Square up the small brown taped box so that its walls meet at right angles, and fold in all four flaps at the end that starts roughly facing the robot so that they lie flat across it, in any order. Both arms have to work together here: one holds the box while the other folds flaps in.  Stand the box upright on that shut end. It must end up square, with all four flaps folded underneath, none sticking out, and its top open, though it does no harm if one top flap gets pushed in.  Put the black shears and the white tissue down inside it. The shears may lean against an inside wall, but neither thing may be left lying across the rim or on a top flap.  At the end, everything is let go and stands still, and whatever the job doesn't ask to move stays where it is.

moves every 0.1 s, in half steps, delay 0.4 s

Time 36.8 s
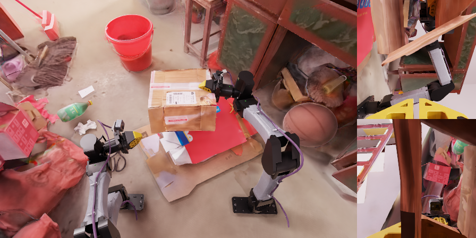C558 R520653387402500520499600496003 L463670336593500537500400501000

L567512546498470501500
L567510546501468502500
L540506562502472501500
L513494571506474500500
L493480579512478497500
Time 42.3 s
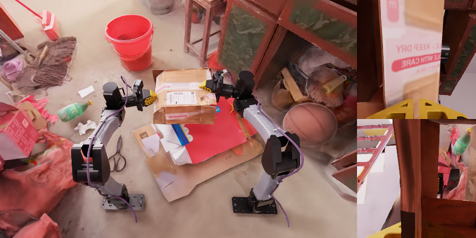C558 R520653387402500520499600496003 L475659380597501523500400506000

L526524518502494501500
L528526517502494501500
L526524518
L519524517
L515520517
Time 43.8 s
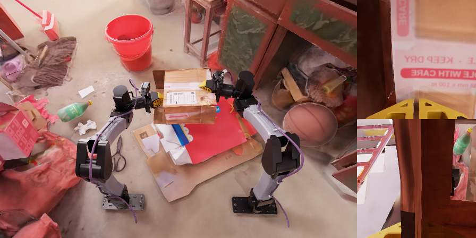C558 R520653387402500520499600496003 L482665382597501525500400504000

L441494498
L418494496
L399492497
L403490494500508500500
L421490491500512500500
L451490518499514498500
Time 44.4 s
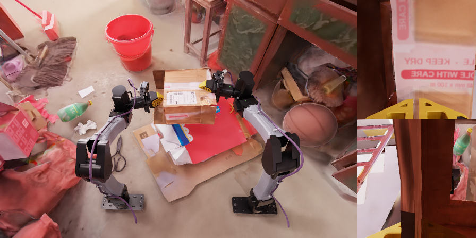C558 R520653387402500520499600496003 L479665383596501527500400503000

L474492549498512499500
L485490566498510499500
L487490572498508499500
L489488572496508499500
L490490575493508498500
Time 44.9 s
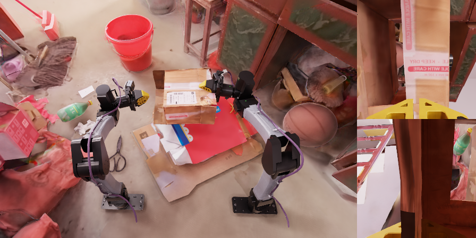C558 R520653387402500520499600496003 L464665387596501529500400502000

L488496578489506499500
L488500578487506499500
L488502578487506497500
L490502569487506499500
L492506562487506497500
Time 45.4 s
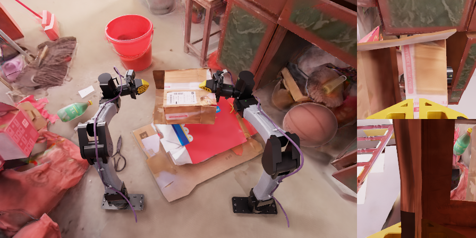C558 R520653387402500520499600496003 L462665405596500528500400497000

L493504558485506498500
L495504555487506497500
L527504536483506498500
L558506515483506498500
L575504500483506498500
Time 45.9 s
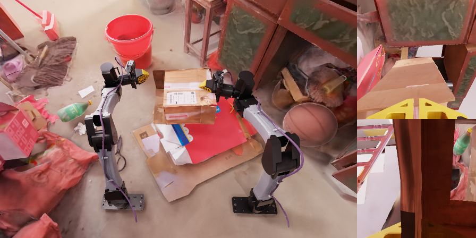C558 R520653387402500520499600496003 L460665422596500528501400496000

L560500475487504499500
L528496457489500499500
L500492440491496498500
L491458428504494499500
L502426418515496500500
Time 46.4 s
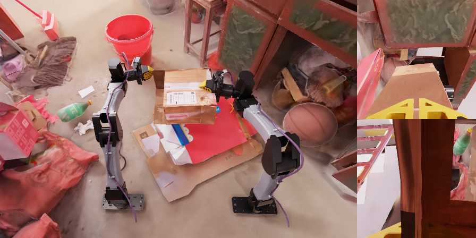C558 R520653387402500520499600496003 L469666427597500523500400499000

L517416410518498499500
L523424409516498500500
L547440423514500498500
L568450438510500499500
L564456455510500499500
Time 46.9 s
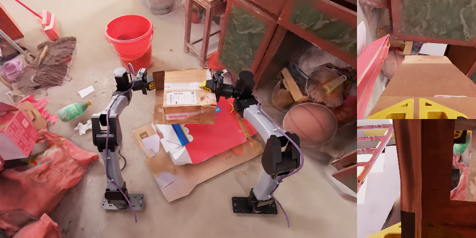C558 R520653387402500520499600496003 L473674416597503525500401510000

L540460470506500498500
L511458480508498498500
R495500497 L476454480508502498500
R495500497 L447456479508504498500
R497500497 L419456483506504498500
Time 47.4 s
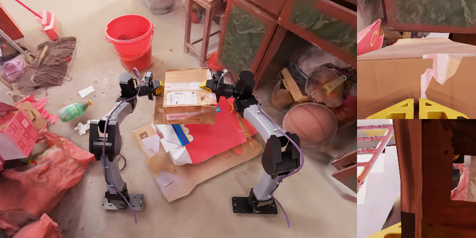C558 R521653388402500521499600496003 L483671405597503526501400507000

L424456479506504498500
L417460477506504498500
L419464470506508498500
L418466467506510498500
L433492454506510498500
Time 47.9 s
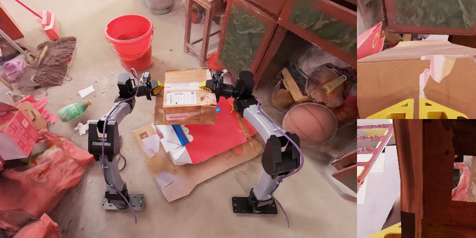C558 R520653387402500520499600496003 L476671406596502528500400506000

L458518439506510498500
L484538428504512499500
L492536427506510500500
L494526431511510501500
L492522432513508501500
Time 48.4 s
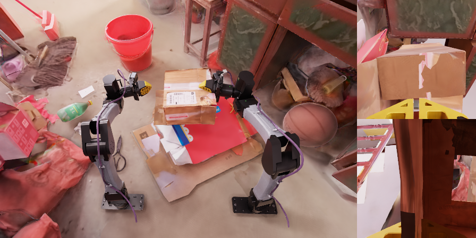C558 R520653387402500520499600496003 L463673405596501530500400505000

L491504446517508502500
L488510449516506500500
L486516450517506502500
L486534442513506501500
L487524454508506500500
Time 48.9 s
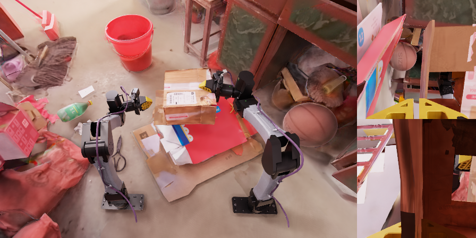C558 R520653387402500520499600496003 L463689394596502527499401510000

L517504470508506500500
L546490487506504500500
L561490494
L555452495
L530410502
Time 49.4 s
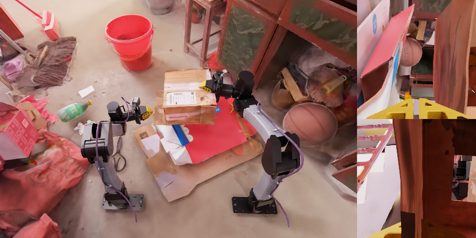C558 R520653387402500520499600496003 L463697386596501527500400505000

L521376507
L528352511
L550374509
L568408504494500500500
L553448504489498499500
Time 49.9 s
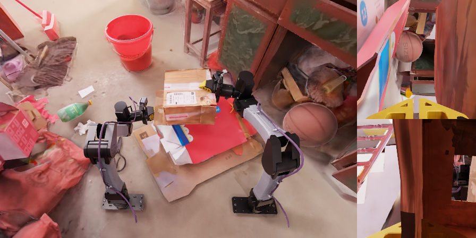C558 R520653387402500520499600496003 L473691384597501524500400503000

L526466505489496499500
L504470505494496500500
R496498499 L469470502
R496498499 L439470498
R496498499 L422470497
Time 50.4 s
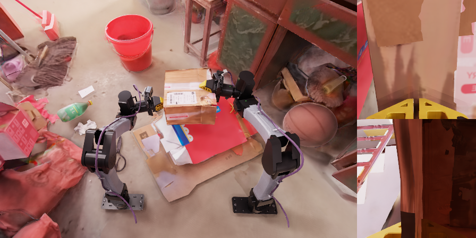C558 R521653388402500520499600496003 L484677385597501523500400500000

L406472491
L405474480
L416474473499510498500
L433466446499510498500
L452458424499512498500
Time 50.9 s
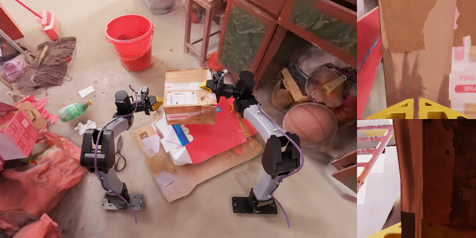C558 R521653388402500520499600496003 L477678388596501528500400503000

L468452413500512500500
L476446420502512499500
L481456431500510500500
L484474440496508499500
L484484448491506498500
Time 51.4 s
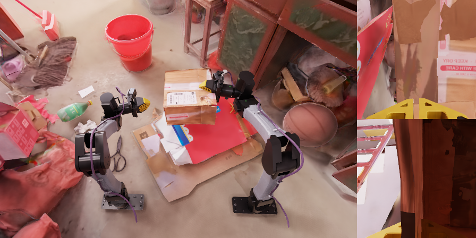C558 R520653387402500520499600495003 L463677384596501529500400504000

L485484454493506498500
L486482458494506500500
L487480462494506500500
L487478462496506499500
L487480462496506499500
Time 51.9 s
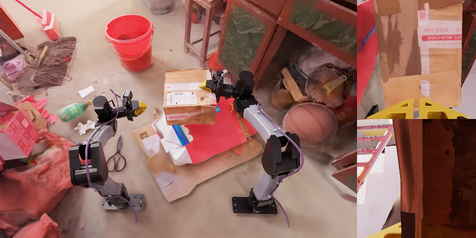C558 R520653387402500520499600495003 L460671375596500527500400500000

L490484463494506500500
L492488469493504498500
L491488474493504498500
L492490477493504498500
L490488480496504499500
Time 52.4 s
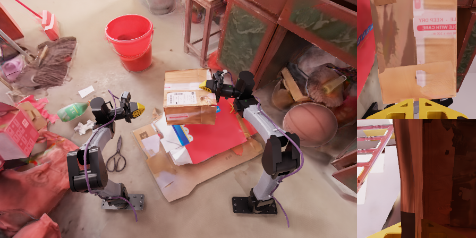C558 R520653387402500520499600495003 L459669371596500527500400500000

L492486479496504499500
L490486480
L493488481
L497492488
L500498494
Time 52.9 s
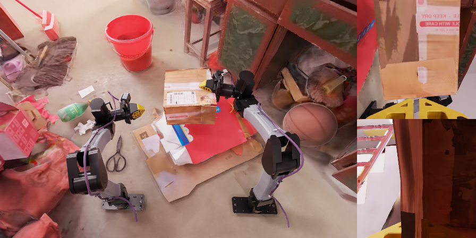C558 R520653387402500520499600496003 L459669370596500527500400501000

hold
hold
L501496502
L501496502
L499494502
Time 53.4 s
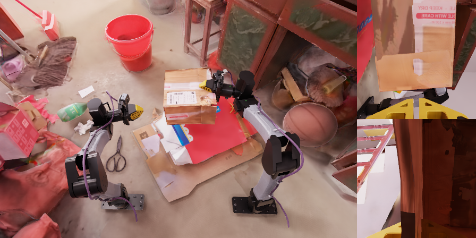C558 R520653387402500520499600496003 L458668368597500525499400504000

L499494502
L501494502
L501494502
L499494502
L501496502
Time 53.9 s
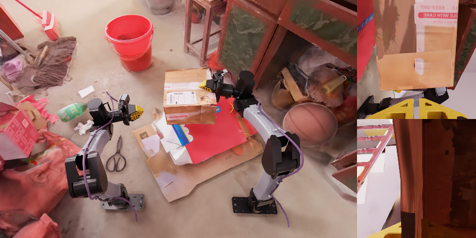C558 R520653387402500520499600496003 L458668367597500525499400504000

hold
hold
hold
L516506477502498499500
L533514454502496499500
L535516453
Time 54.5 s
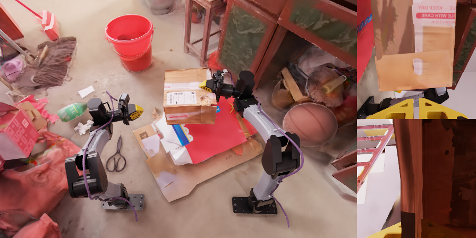C558 R520653387402500520499600496003 L458668368597500525500400503000

L544522448498492499500
L547528452498488499500
L541532460493488498500
L541530460496486499500
L543530459496484499500
L536534463493486498500
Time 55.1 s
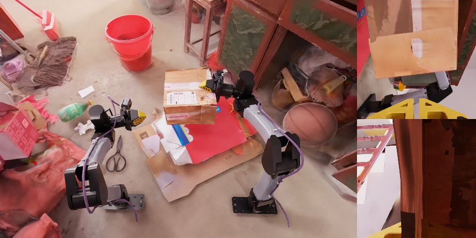C558 R520653387402500520499600496003 L463668358597500525500400500000

L545528490491488498500
L555526518487488499500
L568528529485490498500
L563528534487488499500
L547522537489486499500
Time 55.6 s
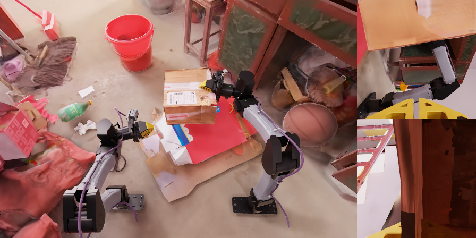C558 R520653387402500520499600496003 L472670347596499527500400496000

L526510543496486499500
L511500549499486498500
L503498549499490498500
L503500543501492498500
L502500537501494498500
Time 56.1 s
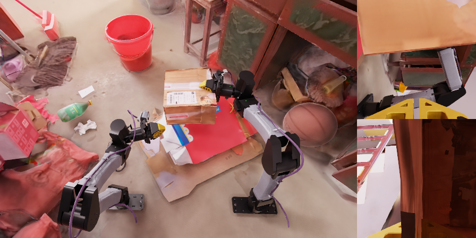C558 R520653388402500520499600496003 L484674348596502527501400502000

L503498532501494498500
L503498532503494497500
L501498533503496497500
L500500531
L501500525
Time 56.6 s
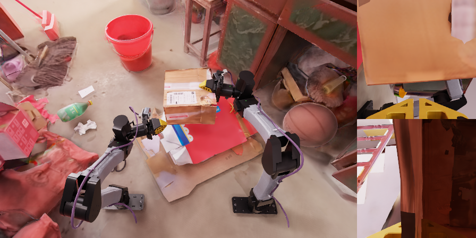C558 R520653388402500520499600496003 L485674354596502529501400504000

L498498517501494498500
L498498515501494498500
L498498515
L498498515
L498498515
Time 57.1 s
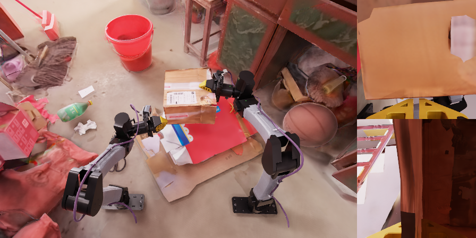C558 R520653388402500520499600496003 L485674356596502529501400503000

L499498513
L498498509
L498498507
L499500504
hold
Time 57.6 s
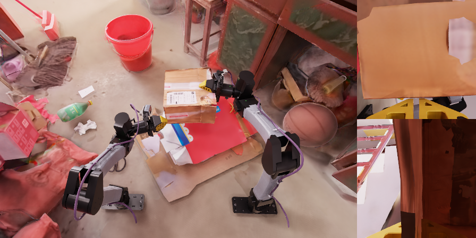C558 R520653388402500520499600496003 L485674357596501530501400502000

hold
L495500483
L488500464
L459500466
L432506471
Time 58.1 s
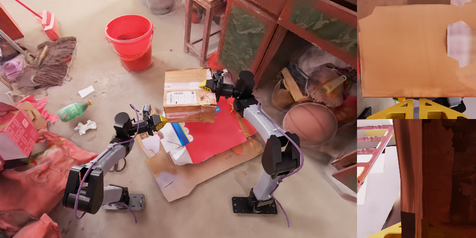C558 R520653388402500521499600496003 L485674358595501531500400502000

L418518481492506502500
L429522491488516501500
L444516499488526501500
L455508508488530501500
L475498501494528500500
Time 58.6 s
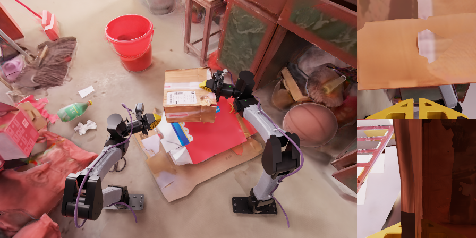C558 R520653388402500521499600496003 L477670359592498538499400497000

L483494492494526500500
L487500491494526500500
L484498500494522500500
L484502500492520500500
L490504494492520500500
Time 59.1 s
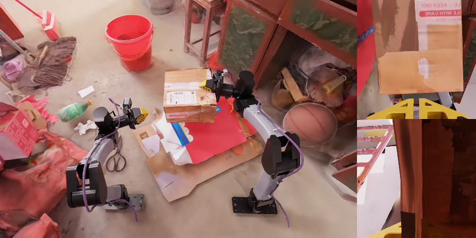C558 R520653388402500521499600496003 L463669365593499536500400499000

L493506489492518500500
L495512489491518498500
L495514491489516499500
L494514493489516499500
L494508493491514498500
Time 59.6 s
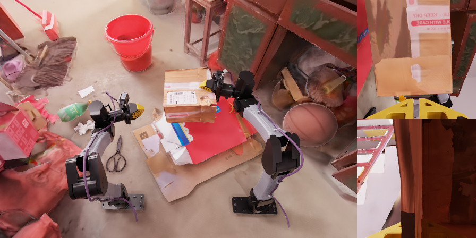C558 R520653388402500520499600496003 L459666369595499531500400498000

L497506488491514498500
L502510483491514498500
L503510481491514498500
L503510482492512500500
L503512482492512500500
